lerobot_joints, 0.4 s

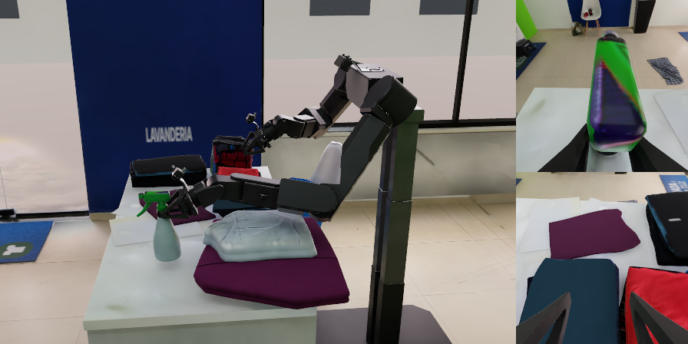R joints -17 46 45 -128 -31 -53 53, 403 -228 203, 82 6 -57, 8 -100 0, 59. L joints 40 -19 -30 66 30 21 -31, 678 262 177, 91 7 -41, 7 -100 -1, 36. Camera 552 1788 853, -9 -94 -34, -100 10 0
{"right_j1.pos": -16.9, "right_j2.pos": 46.2, "right_j3.pos": 45.4, "right_j4.pos": -128.3, "right_j5.pos": -30.5, "right_j6.pos": -52.7, "right_j7.pos": 52.8, "right_grip.pos": 59, "left_j1.pos": 40.2, "left_j2.pos": -19.3, "left_j3.pos": -30.0, "left_j4.pos": 66.1, "left_j5.pos": 30.0, "left_j6.pos": 20.7, "left_j7.pos": -30.6, "left_grip.pos": 36}

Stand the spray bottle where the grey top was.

{"right_j1.pos": -16.9, "right_j2.pos": 46.2, "right_j3.pos": 45.4, "right_j4.pos": -128.3, "right_j5.pos": -30.5, "right_j6.pos": -52.7, "right_j7.pos": 52.8, "right_grip.pos": 60, "left_j1.pos": 39.3, "left_j2.pos": -17.5, "left_j3.pos": -30.5, "left_j4.pos": 65.1, "left_j5.pos": 29.4, "left_j6.pos": 21.4, "left_j7.pos": -29.8, "left_grip.pos": 0}
